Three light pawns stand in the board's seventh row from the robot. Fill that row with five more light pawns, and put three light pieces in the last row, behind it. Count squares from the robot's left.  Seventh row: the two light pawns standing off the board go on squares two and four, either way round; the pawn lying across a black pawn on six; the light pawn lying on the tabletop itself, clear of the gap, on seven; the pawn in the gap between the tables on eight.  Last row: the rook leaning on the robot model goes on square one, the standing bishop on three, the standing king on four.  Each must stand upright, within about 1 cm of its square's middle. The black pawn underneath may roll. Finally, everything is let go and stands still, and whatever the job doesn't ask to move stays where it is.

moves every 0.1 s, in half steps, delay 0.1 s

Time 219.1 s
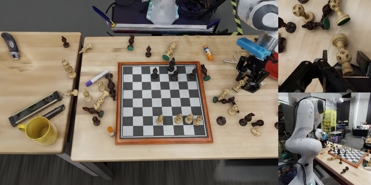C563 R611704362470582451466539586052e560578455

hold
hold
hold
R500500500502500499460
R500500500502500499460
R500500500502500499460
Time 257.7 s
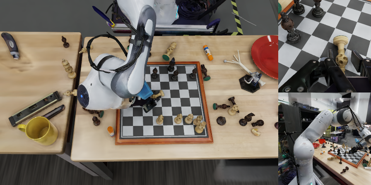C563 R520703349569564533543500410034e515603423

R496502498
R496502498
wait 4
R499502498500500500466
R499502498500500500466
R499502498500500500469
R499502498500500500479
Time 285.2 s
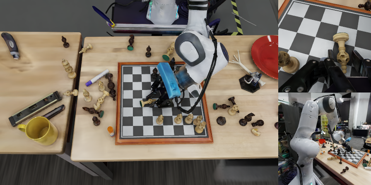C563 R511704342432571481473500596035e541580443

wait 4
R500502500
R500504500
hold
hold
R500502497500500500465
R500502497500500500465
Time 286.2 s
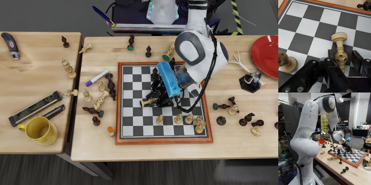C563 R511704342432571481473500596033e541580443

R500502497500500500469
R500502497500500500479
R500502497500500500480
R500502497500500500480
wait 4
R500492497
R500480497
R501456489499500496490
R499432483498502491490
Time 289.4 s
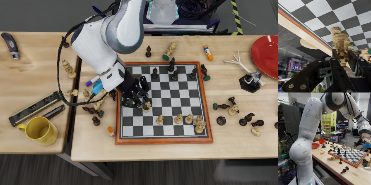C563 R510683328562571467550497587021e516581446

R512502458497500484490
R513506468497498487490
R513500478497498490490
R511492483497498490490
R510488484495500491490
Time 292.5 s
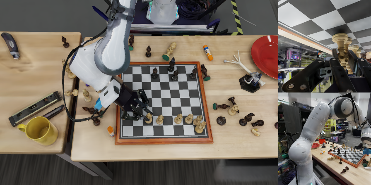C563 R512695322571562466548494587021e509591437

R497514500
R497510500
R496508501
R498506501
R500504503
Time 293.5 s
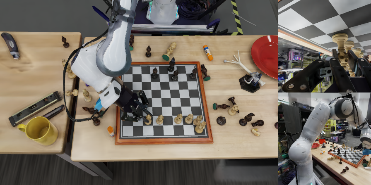C563 R512697321569563464550495587021e509591436

R500502506
R500502506
R500502506
R501502504
R500502503
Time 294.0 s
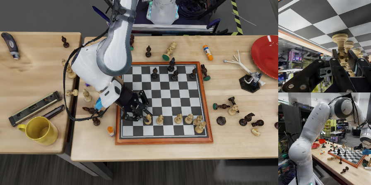C563 R512697322569563464550495587021e509591437

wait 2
R500502503499498498514
R500502503499498498514
R500502503499498498514
R499498498499500498506
R498492491
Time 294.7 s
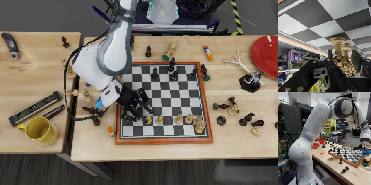C563 R512698323569563465549495587035e509591437

R499490490
R499490490
R499490490
R501492492
R502494496
R503498497
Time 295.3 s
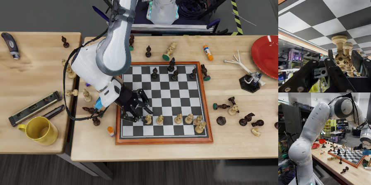C563 R511697322569563464550496587035e509591437

R497490503
R492482506
R468468521
R444456539
R415456567507496518513
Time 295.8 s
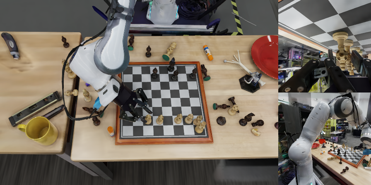C563 R510695322569562463550496587035e509590438

R395464589513490537513
R392474602519484557510
R400478605524484569500
R406482603528482573500
R406484600529482578500
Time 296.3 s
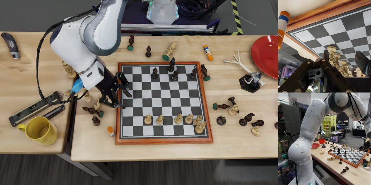C563 R491689335557577472543502590048e510585444

R407486594528482576500
R409488590527484572500
R415492582523486562500
R420496576521488556500
R429506565514492541500
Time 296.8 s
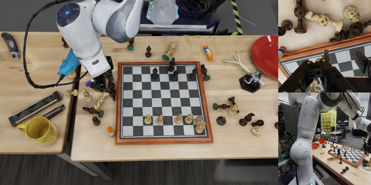C563 R471686352515599495527501596048e518578452

R440516556509496529500
R460520539504500517500
R474522525502500512500
R488514513499500508500
R492508506499500508500
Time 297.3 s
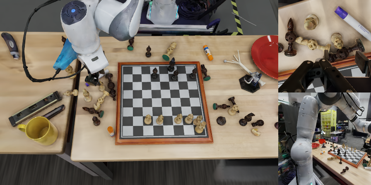C563 R463689360504600501524498597048e518576454

R493502504499500508500
R493500501499500508500
R493500501498500507500
R493500501498500507500
R497500503
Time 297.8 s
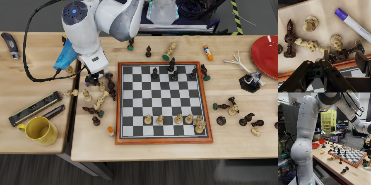C563 R462690361502600500524499597048e518576454

hold
R501496502
R501496502
hold
hold
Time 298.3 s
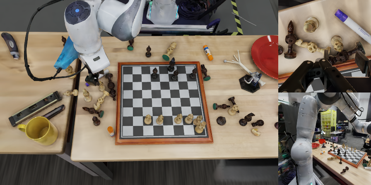C563 R462690361500600500524500597048e519576454

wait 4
R499510498
R499518498
R500538497
R499558496
R499564496
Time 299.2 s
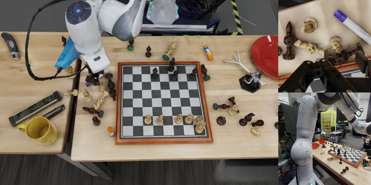C563 R462692361500600500524500597048e519576454

R498562494
R498548491
R499534490
R499520490
R501512492
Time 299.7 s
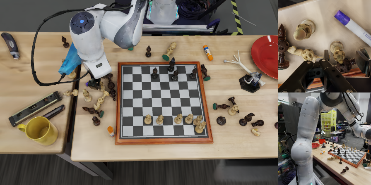C563 R462700362499600500524500597048e517578451

R501508492
R501506492
R501508492
R501508492
R501506492500500497460
R501506492500500497460
R501502492499500498460
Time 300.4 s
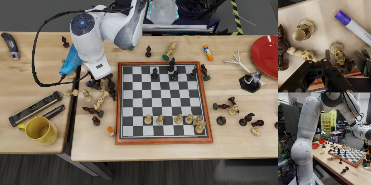C563 R462701362499600501524500597039e517579450

R501500492499500498466
R500498494499500498476
R500500497499500498480
R500500500500500500480
R498500501500498500480
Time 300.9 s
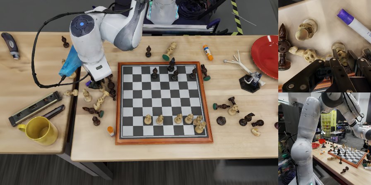C563 R462702361500600500525500597020e517579450

hold
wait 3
R498488501
R498478501
R503446500
R510416502
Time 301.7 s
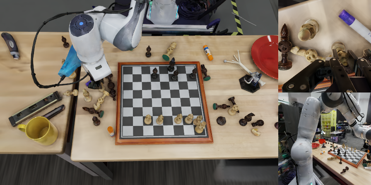C563 R461701360500600499524501597020e517579450

R542388491
R568370479
R611386458
R639408445506504500490
R657442435507504502490
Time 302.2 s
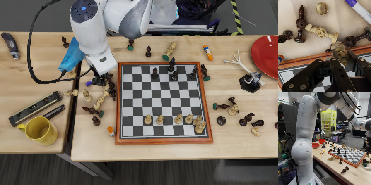C563 R471682353501600497522502598020e521576454

R659464431508506504490
R655476429507506505490
R650480426507506505490
R640480427507506505490
R631480426507506505490
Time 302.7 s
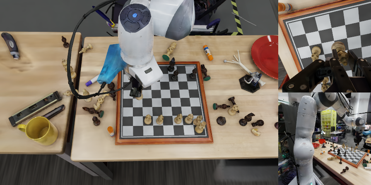C563 R505675338503600498522502598020e528576452

R612484431506506508490
R597488439506506508490
R574502451506506508490
R557514459505506506490
R531522474505506506490
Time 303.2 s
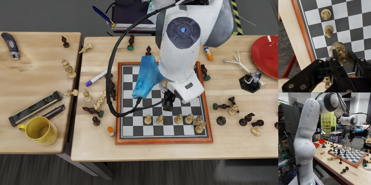C563 R528672325503600498521501598020e532580444

R511524485505506506490
R498516494505506506490
R493508498504506507490
R493500501504506507490
R494498502504506507490
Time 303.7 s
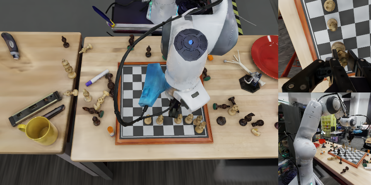C563 R531676323503600499522500598020e532582440

R493498504504506507490
R494498505504506507490
R497500505504504507490
hold
hold
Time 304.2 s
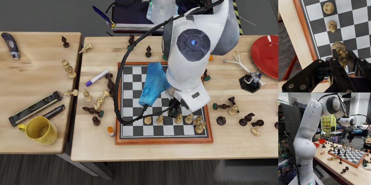C563 R531675323501600500524500597020e532582440

hold
R494500500
hold
hold
hold
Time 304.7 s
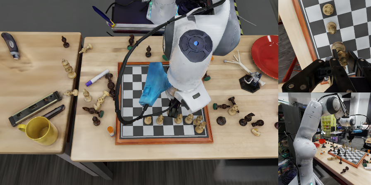C563 R530676323499600501525500597020e533583440

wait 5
R500508500
R500514500
R500534500
R500552500500498497490
R500568500
R499574498
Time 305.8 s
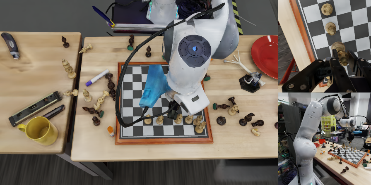C563 R530680323500600502525498597020e532584438

R500564500
R500554500497498497490
R500542500
R499534498
R499530498495498497490
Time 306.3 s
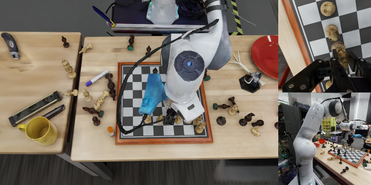C563 R531691323500600504525496597020e532587435

R500522500495498497490
R500520500495498497490
R500518500495498497490
R500520500495498497490
R498518501495498497490
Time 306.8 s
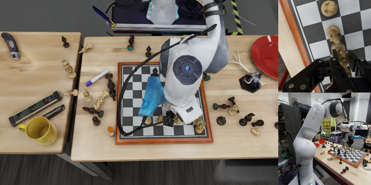C563 R530694323501600504525496597020e532588434

R498516501495498497490
R500514503495498497490
R501512502495498497490
R501508502495498497490
R500506500
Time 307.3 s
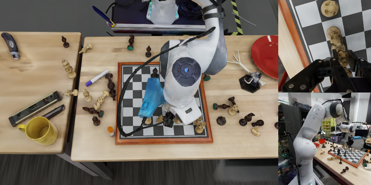C563 R530696323501600504525496597020e532588433

R500504500
R500504500
R500504500
R500504503
R501502504
R504502507
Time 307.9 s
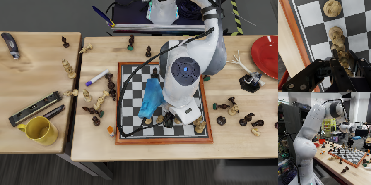C563 R530697322501600502524498597020e532588433

R504502507
R504502507
R504502507
R504502507
R504502505
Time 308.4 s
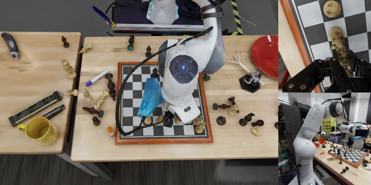C563 R530697322502600501524499597020e531587434

R504502505
R504502505
R503502503
R503502503503500500514
R503502503503500500514
R503502503503500500514
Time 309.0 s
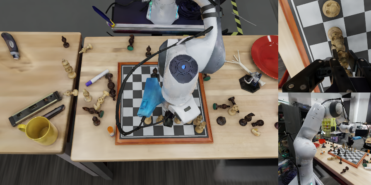C563 R530697323502600501524499597024e531587434

R500496497500500500507
R498490491
R497490490
R497490490
R496490493
R498492494
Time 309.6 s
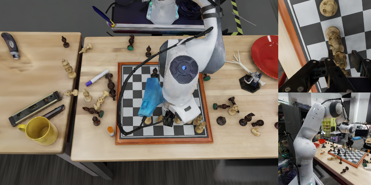C563 R531698324502600502524498597034e531587434

R499496498
hold
R498490501
R498480501
R498448501
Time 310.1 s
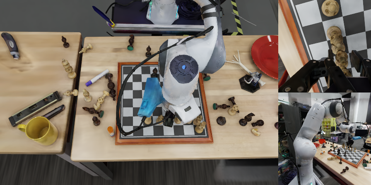C563 R530697323502600501524498597034e531587434

R498422501
R494388502500506500517
R491366505500510500517
R468376511500516500513
R447394518500520503500
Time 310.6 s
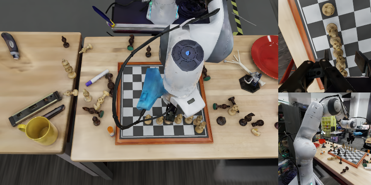C563 R529679323502600502525498597049e531584438

R408442531500524503500
R379482539500528503500
R355520549501532502500
R343544556501534502500
R340556559498534501500
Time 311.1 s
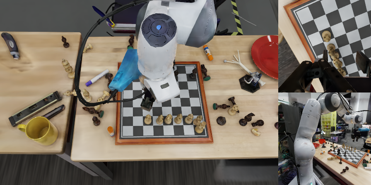C563 R509669329501600502539498592051e528580444

R342558558496532501500
R343554556496530501500
R344550554494530502500
R347542548494528502500
R352538541494526502500
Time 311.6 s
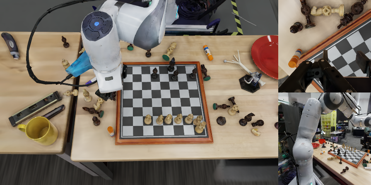C563 R480677339502600503557497582051e521580446

R368534533495522504500
R381530527495518504500
R407530513495512504500
R423532505497506503500
R448532494
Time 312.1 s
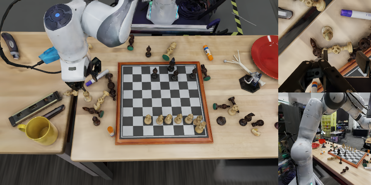C563 R454682350501600502569498572051e514582446

R464532488
R479526484
R485518482
R486512483495498504500
R487510485495498504500
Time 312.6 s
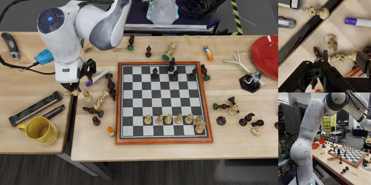C563 R450686351502600502570497572051e512584445

R488510486
R488510486
R491510489
R494506492
R496504495
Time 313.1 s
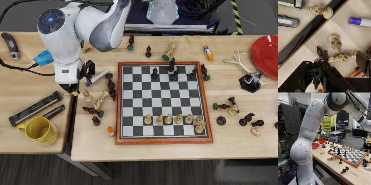C563 R448687349500600501569499572051e512584444

hold
hold
hold
hold
hold
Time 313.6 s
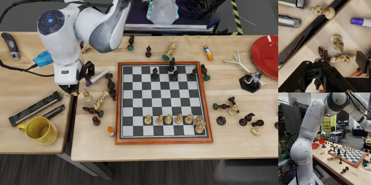C563 R448687349500600500569500572051e512584443

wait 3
R500506503
R501512502
R501532502
R501550502
R501564502
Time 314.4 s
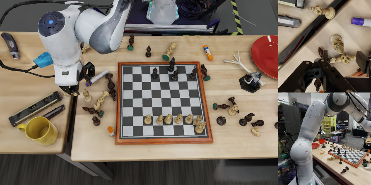C563 R448689349500600501569500572051e511585443

R503570503
R504560505
R505548503
R505530503
R505520503
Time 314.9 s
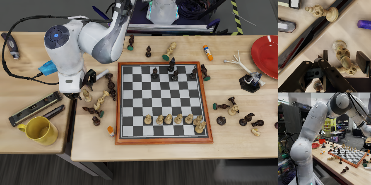C563 R447700349500600501569499572051e510588439

R505510503
R507504505
R507502505
R507502505
R507502505
R507502505
R507502505499500498460
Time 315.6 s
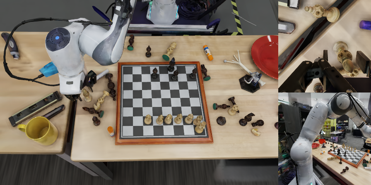C563 R447702348500600501569499572051e510589439

R508500504499500498460
R507496502499500498460
R504494502499500498463
R503494503500500500473
R501494504500500500475
